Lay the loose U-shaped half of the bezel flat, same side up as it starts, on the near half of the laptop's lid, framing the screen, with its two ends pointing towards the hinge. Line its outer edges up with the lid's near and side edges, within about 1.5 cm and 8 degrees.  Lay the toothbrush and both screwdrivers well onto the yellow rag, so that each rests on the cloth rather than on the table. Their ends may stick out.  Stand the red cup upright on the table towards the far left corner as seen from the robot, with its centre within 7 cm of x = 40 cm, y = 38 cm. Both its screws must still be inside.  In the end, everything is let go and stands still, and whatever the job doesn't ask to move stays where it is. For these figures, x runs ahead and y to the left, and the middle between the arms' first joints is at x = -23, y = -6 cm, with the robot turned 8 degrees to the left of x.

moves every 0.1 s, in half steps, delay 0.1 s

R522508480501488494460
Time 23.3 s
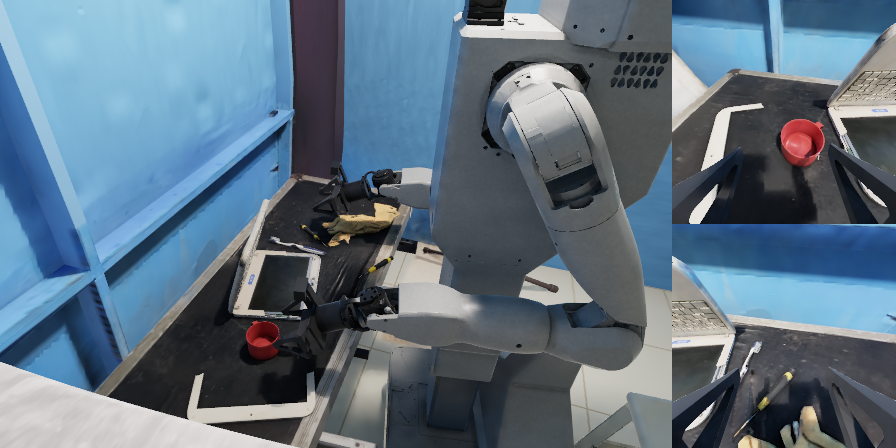C534 R484674538408536514515499599089e642662510 L470678414409540510511500599089e628661401

R544518460504478488460
R550522461505478487461
R553526462506478485482
R554524456506474485500
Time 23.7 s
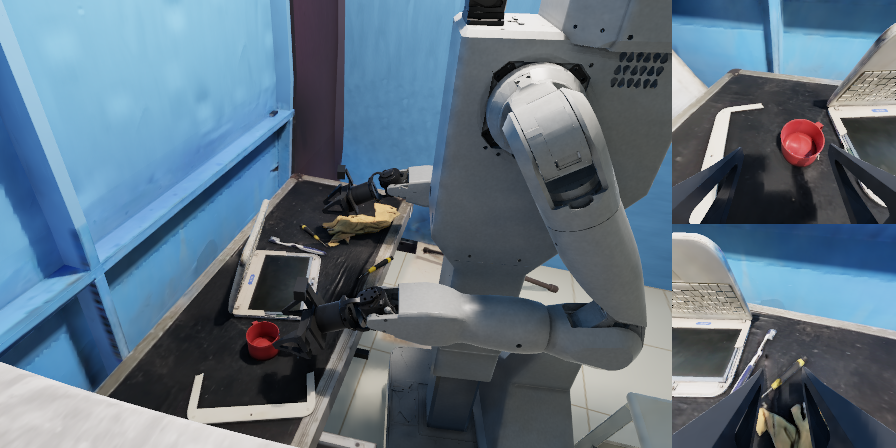C534 R491677532409542503503498600037e648659515 L470678414409540510511500599089e628661401

R545518461506478489500
R550522465506478488500
R554524458505476487500
R548520460504478488500
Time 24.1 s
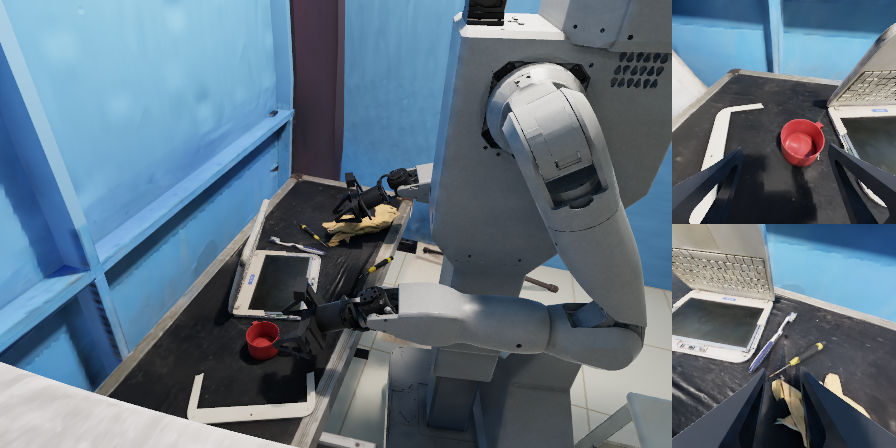C534 R499680523413549490486496599036e655654523 L470678414409540510511500599089e628661401

R551520463506478488500
R553522455506474485500
R546518459505476487500
R548520464506478488500
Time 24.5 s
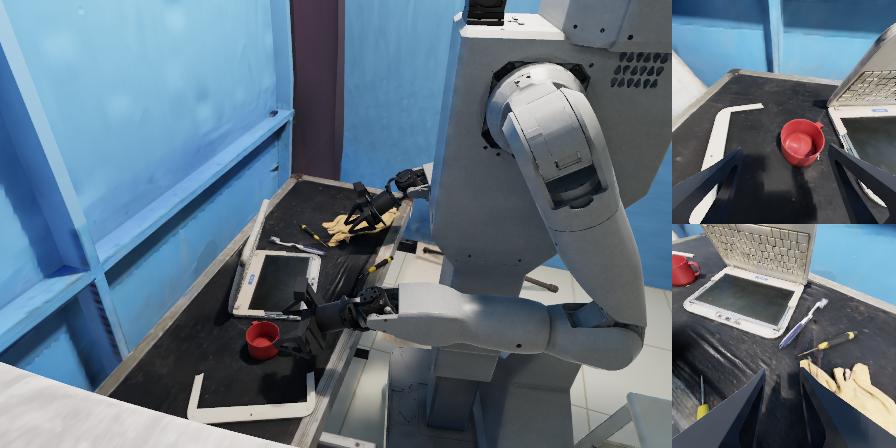C534 R508684514420556477470496595036e660649532 L470678414409540510511500599089e628661401

R554522458506474488500
R548520460504476488500
R546524468505478487500
R544526467506478489500
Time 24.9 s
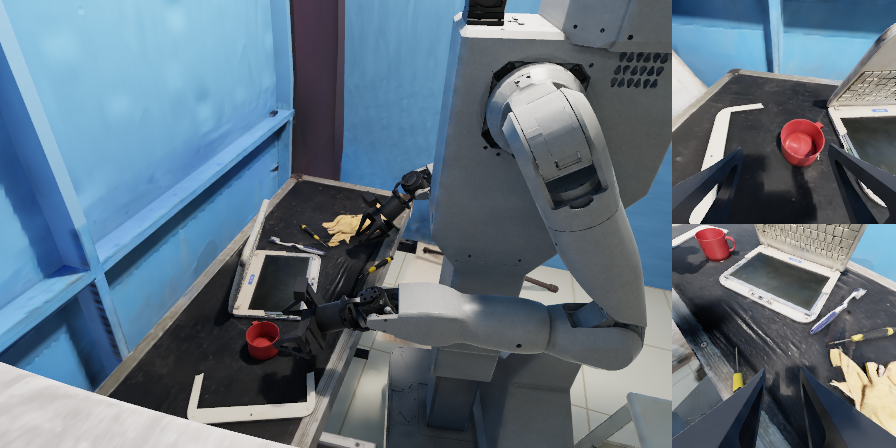C534 R517688506430563466454497589036e663645541 L470678414409540510511500599089e628661401

R543522466505480491500
R528516481504488493500
R521516486504488493500e492490541
R521518486503488495500e487490543
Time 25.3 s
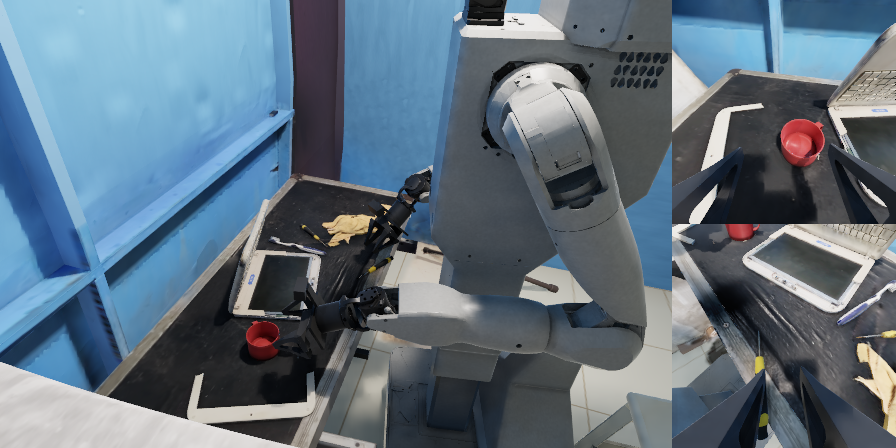C534 R524691500438567460445499583036e662642548 L470678414409540510511500599089e628661401

R516518490505488496500
R513518496505492496500
R510514494502492496500
R511512492502492496500
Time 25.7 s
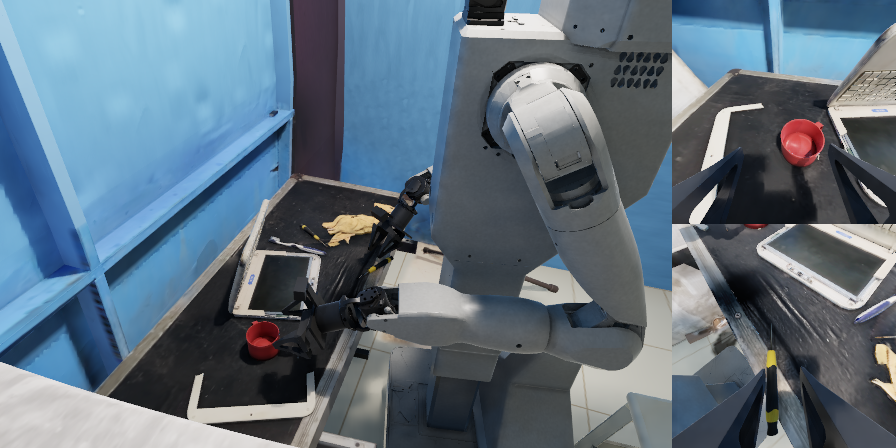C534 R527693497443570456439499579036e660641554 L470678414409540510511500599089e628661401

R509514496502494496500
R509514496502494496500
R509512496502494496500e489494526
R508508497e492494523
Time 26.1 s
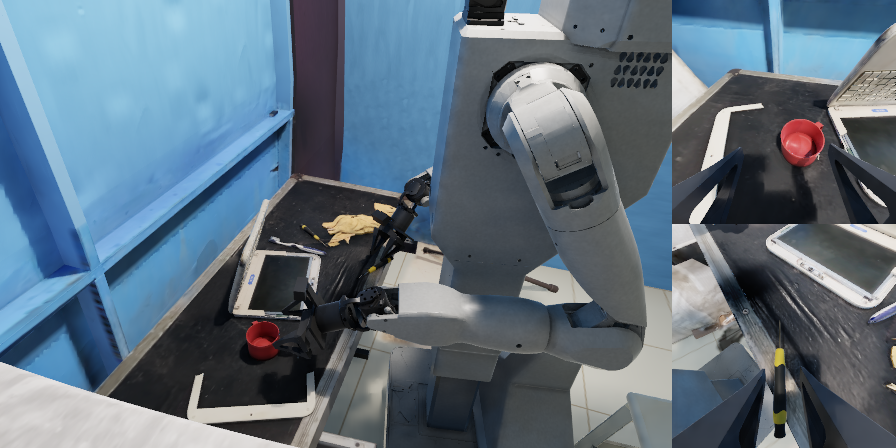C534 R528695495446571454436501576036e659641556 L470678414409540510511500599089e628661401

R503504504
R502504505
R500504504
R501504503
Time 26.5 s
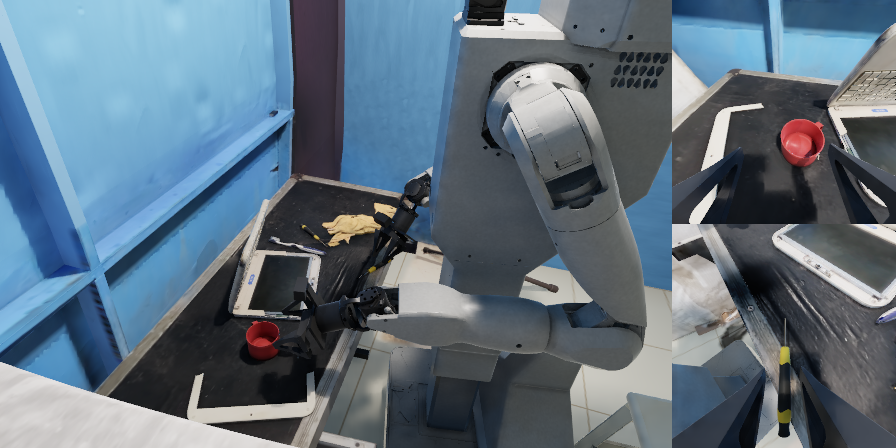C534 R529696495448571453434501575036e658641558 L470678414409540510511500599089e628661401

hold
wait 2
R498506499
R496510495
R493510496
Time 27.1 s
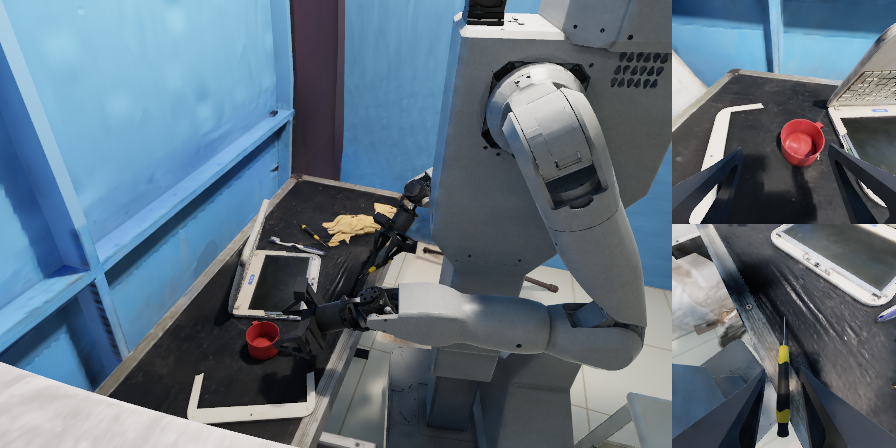C534 R529697495448572454434501575036e658641558 L470678414409540510511500599089e628661401

R492508494
R492510494
R492510494
R496510495
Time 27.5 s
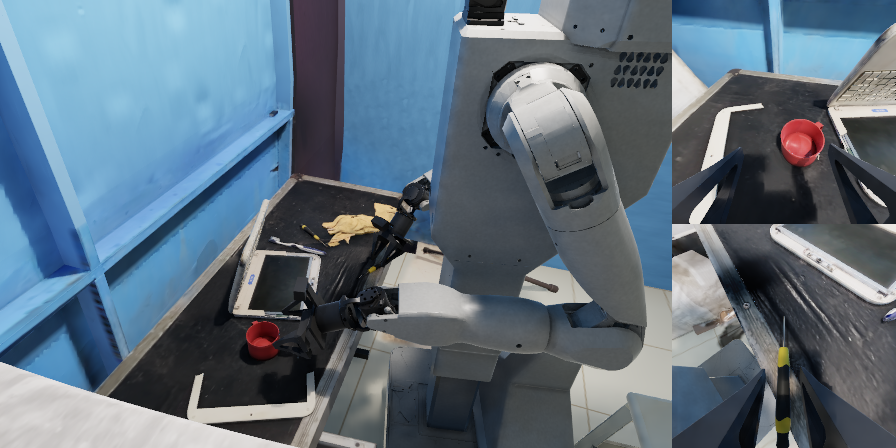C534 R528699494448572454434501575036e657642557 L470678414409540510511500599089e628661401

R495510497
R496510498e493500510
R496510498e492500511
R498508499
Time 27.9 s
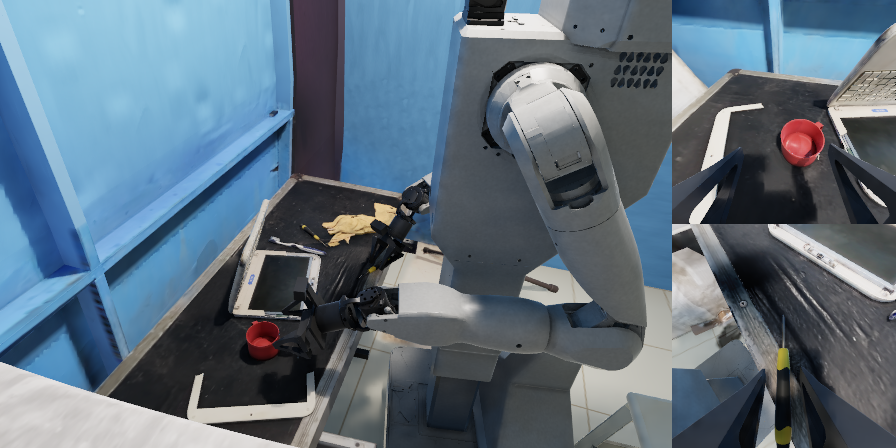C534 R528701493448572454435501576036e656643557 L470678414409540510511500599089e628661401

R499510502
R498508499
R498508499
R498508499
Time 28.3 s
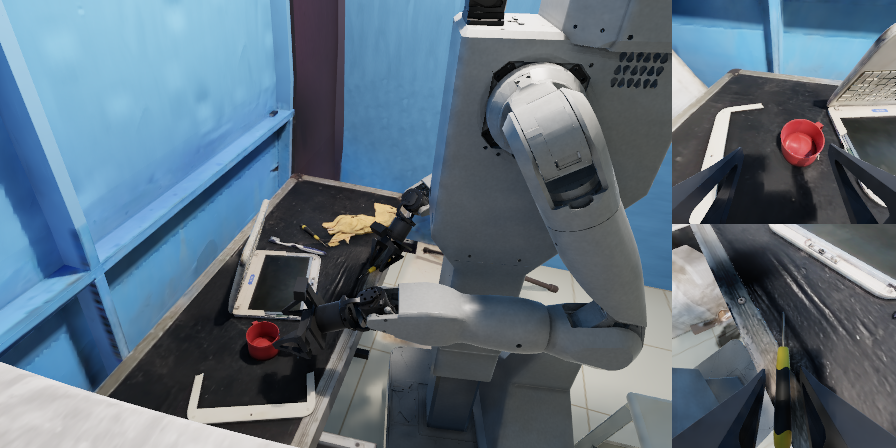C534 R528703494448572454435501576036e655643558 L470678414409540510511500599089e628661401

R500510500
R500500500
hold
hold
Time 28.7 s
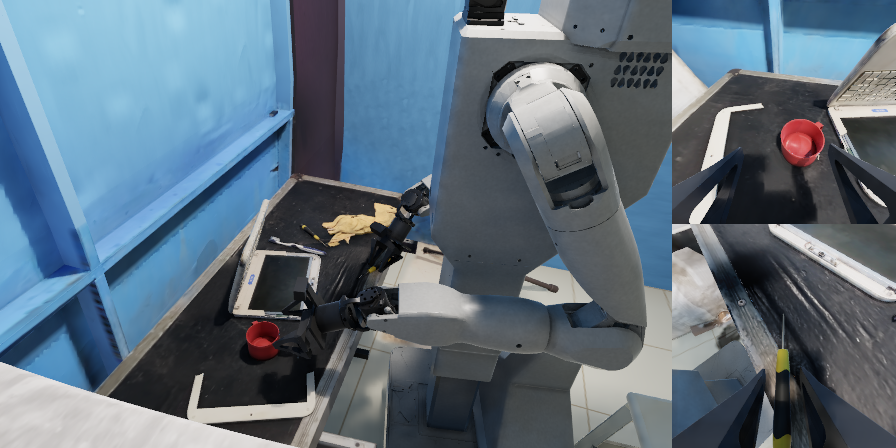C534 R527703493447571453434501575036e655643558 L470678414409540510511500599089e628661401

hold
R500500500
R500498500
R500498500500500500463
R498498499499500502463
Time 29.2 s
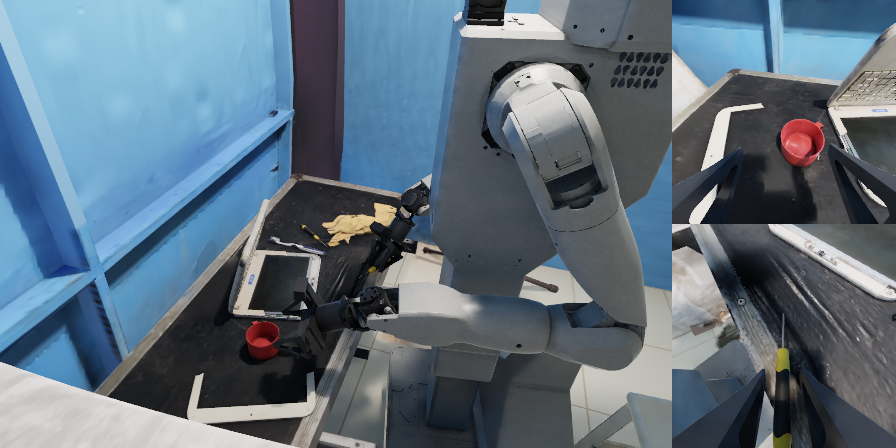C534 R527703493448572454434501576029e655643558 L470678414409540510511500599089e628661401

R498498499499500502478
R500500500500500500487
R500498500500500500487
R500498500500500500487
R501480498
R500464500
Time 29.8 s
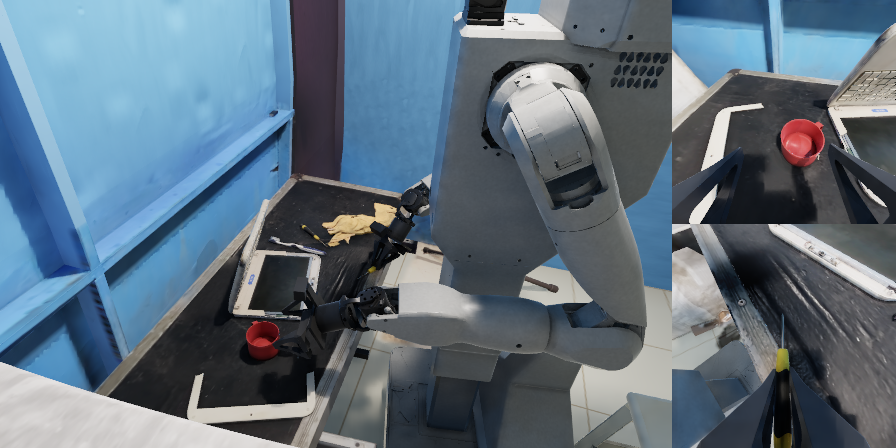C534 R527703493448572454435501576014e655643558 L470678414409540510511500599089e628661401

R497442505
R494432515
R499456511
R502484501e499492515
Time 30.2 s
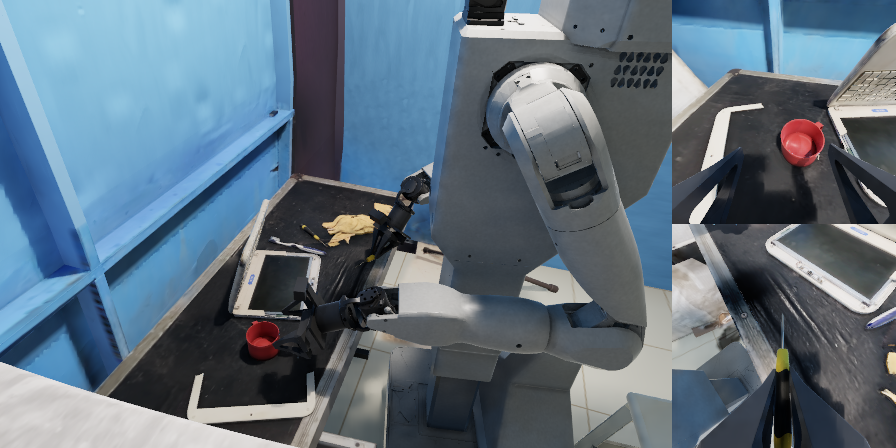C534 R526692496447571455435500576014e655642560 L470678414409540510511500599089e628661401

R506502497e497496510
R504504497
hold
hold
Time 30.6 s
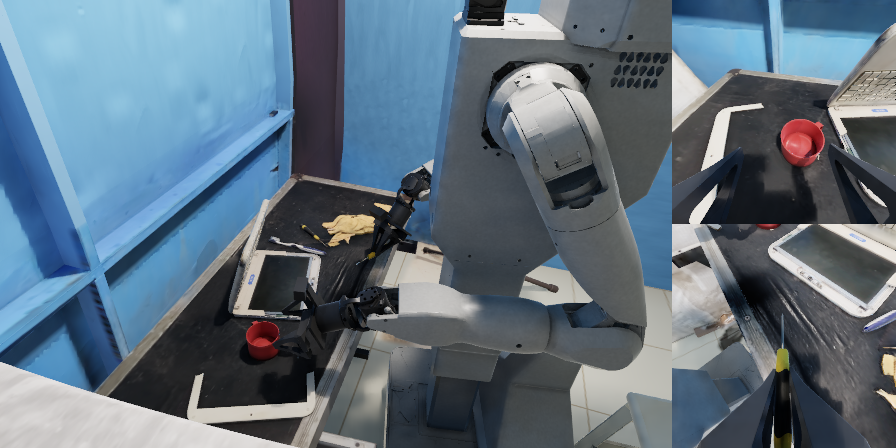C534 R527691495447571454434501575014e655641561 L470678414409540510511500599089e628661401

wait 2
R490498528500510500490
R480498560500520500490
R475500575502526501490
R492504537498516499490
R491502534498516499490
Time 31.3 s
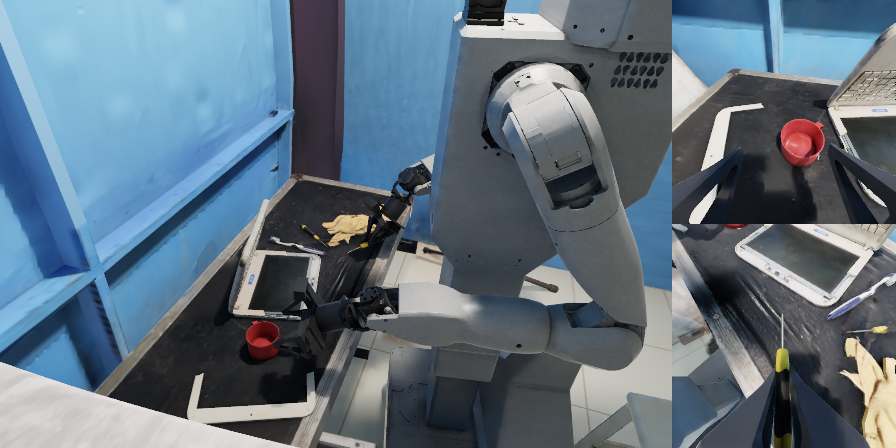C534 R522691507441571462444499583014e657641559 L470678414409540510511500599089e628661401

R484500552498520499490e507502486
R475500575500526500490e506506480
R487502543500514500490
R488502541500516500490
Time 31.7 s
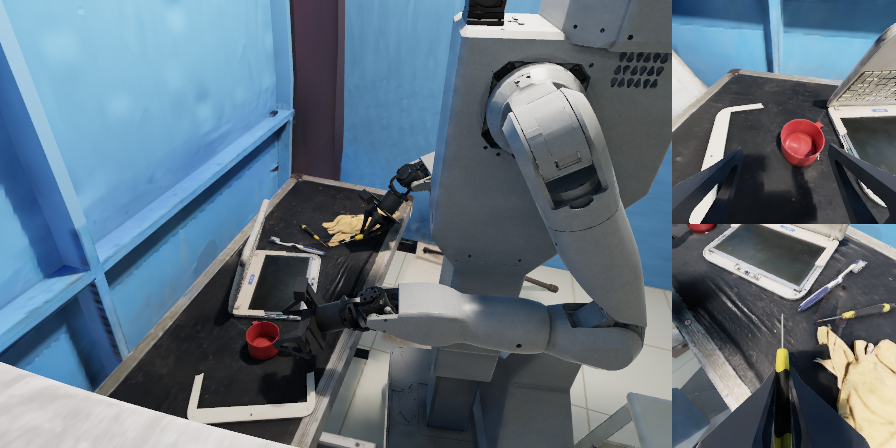C534 R519691517437571469456500590014e659641556 L470678414409540510511500599089e628661401

R484500548498520499490
R476498568498526499490
R484500544500516500490
R483502541500516500490
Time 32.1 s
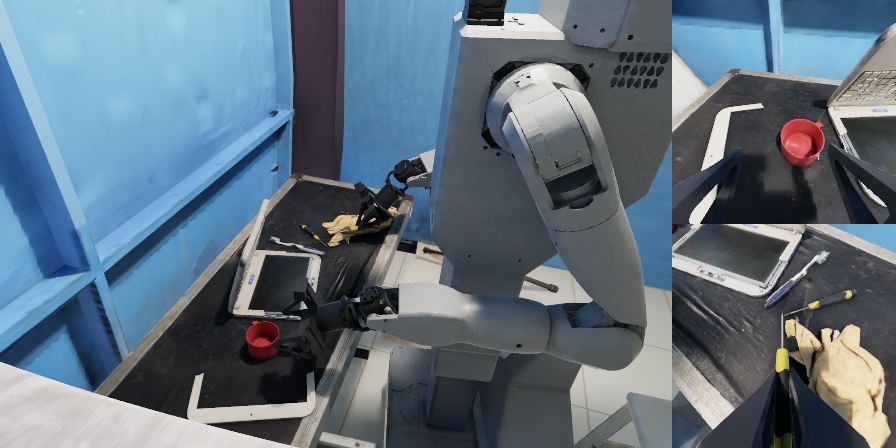C534 R516691528434572478469500595014e659643551 L470678414409540510511500599089e628661401

R479502548500518500490e490514484
R476500555499522502490e487518482
R482500543500516500490
R490512524498508499490
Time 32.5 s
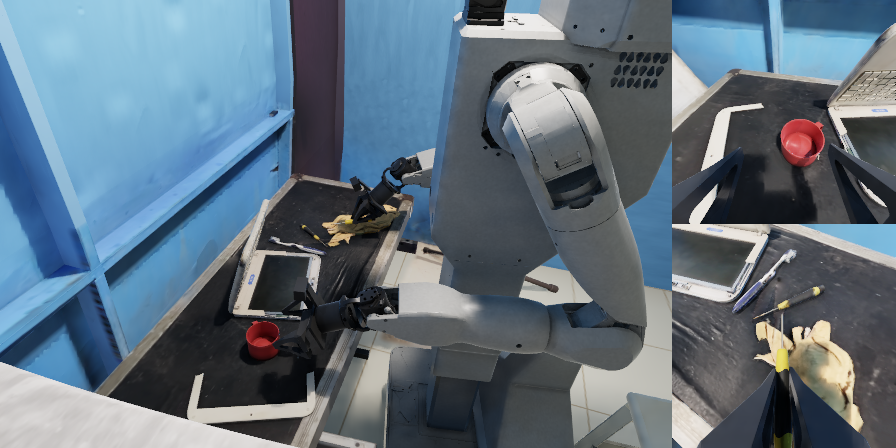C534 R512691537432572486480500598014e658646548 L470678414409540510511500599089e628661401

R493520514
R494524512499504502490
R494518511
R495512506
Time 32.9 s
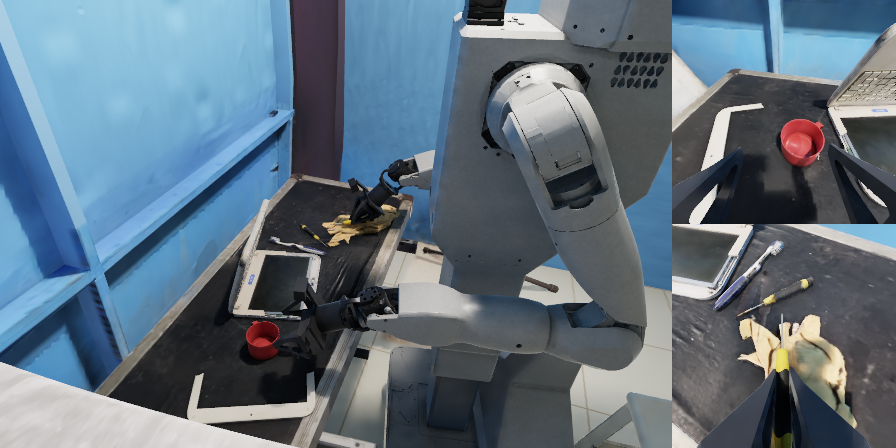C534 R511695541432572488484501599014e657647547 L470678414409540510511500599089e628661401

R495510506
R493510505e494500512
R494512508500502500490e493500514
R495510506
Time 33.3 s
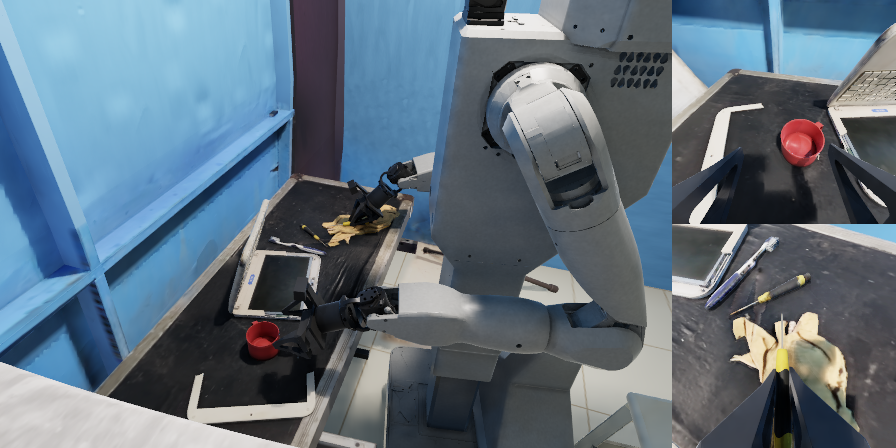C534 R511697542431572489485501599013e656648547 L470678414409540510511500599089e628661401

R497506505
R499506502
R500504500502500501516
R500504500502500501516
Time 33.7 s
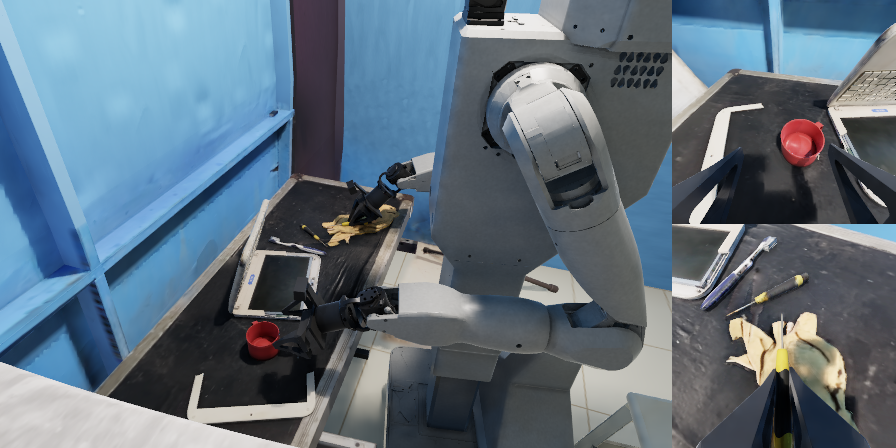C534 R510698542431571489485501599014e656648548 L470678414409540510511500599089e628661401

R500504500500500500514
hold
hold
hold
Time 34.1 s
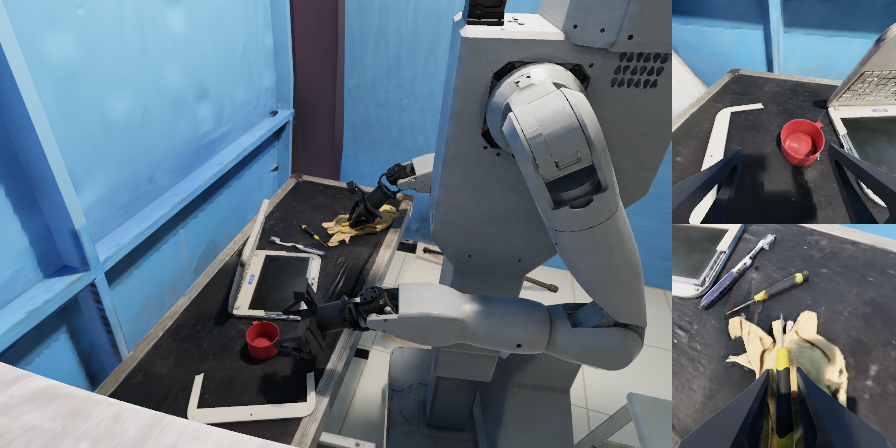C534 R510699542431572489486501599028e655648547 L470678414409540510511500599089e628661401

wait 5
R489466494500504500509
R477434488501506498509
R451440472500514500506
R431466464497520501500
R426490457495522497500e418566428
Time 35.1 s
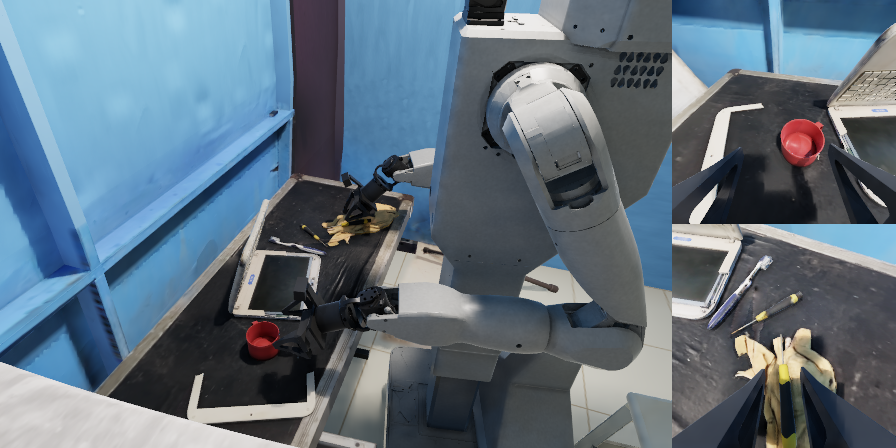C534 R505690540432573495492499600037e651652544 L470678414409540510511500599089e628661401

R450492471496514498500e445540462
R449490476498514499500
R448500479502520496500
R432500458497520496500
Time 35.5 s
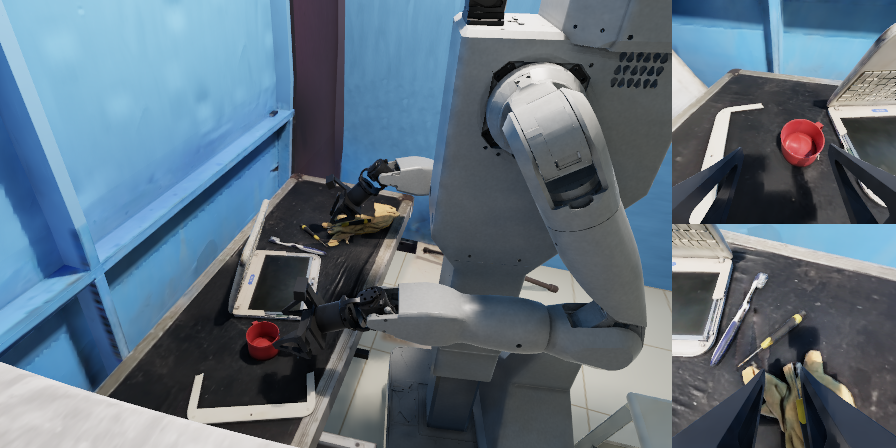C534 R495690535433574505506499600037e638661536 L470678414409540510511500599089e628661401

R445490467496510500500e433516537
R446490487501512498500e434518515
R443498488504518497500
R434504461499518497500
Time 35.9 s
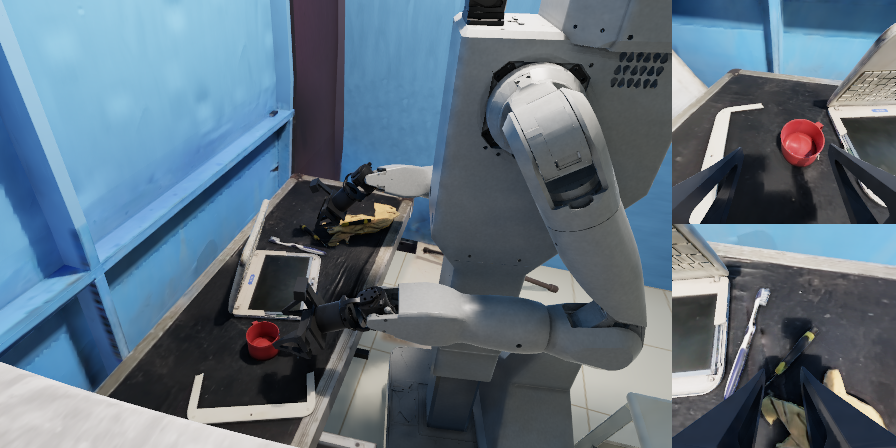C534 R484690531436576512518499598037e625665537 L470678414409540510511500599089e628661401

R448496457494512499500e437522456
R461504475496510498500e453514469
R468512492501512498500
R472520492502512496500
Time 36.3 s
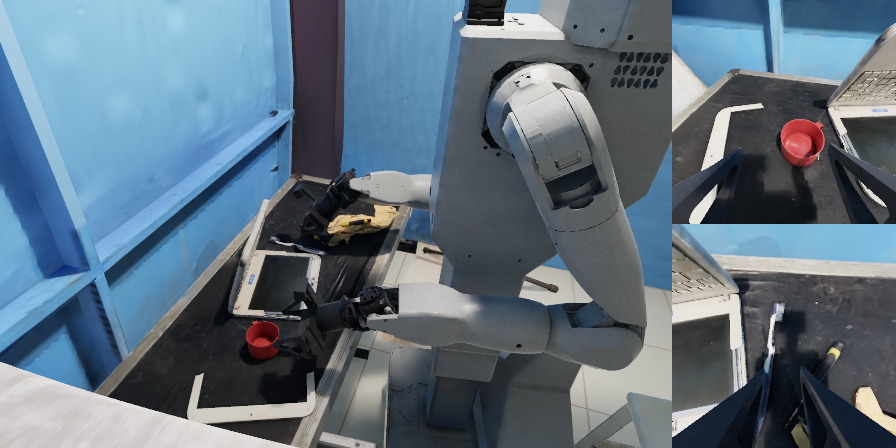C534 R475691524438577516526501596037e614670528 L470678414409540510511500599089e628661401

R476516476496508498500
R480510483498508499500
R483506489500506500500
R486506493500506500500
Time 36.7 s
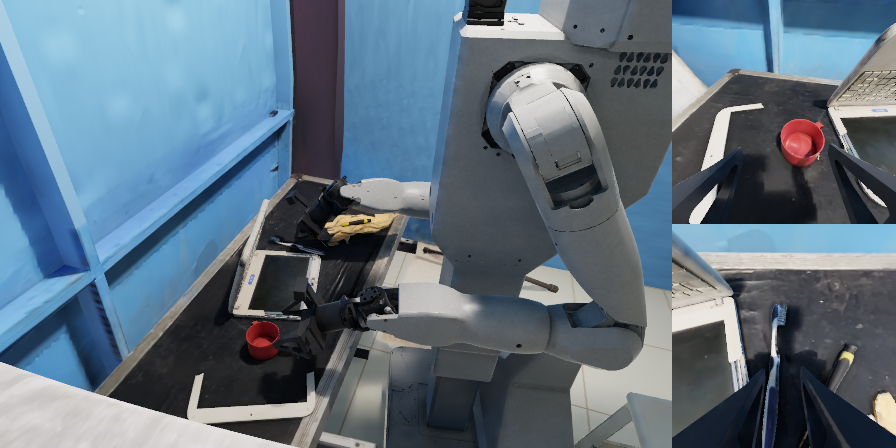C534 R471695521441578519532501595037e609671522 L470678414409540510511500599089e628661401

R488506494
R488506494500504500500
R487506491498506499500
R491502495e490502468
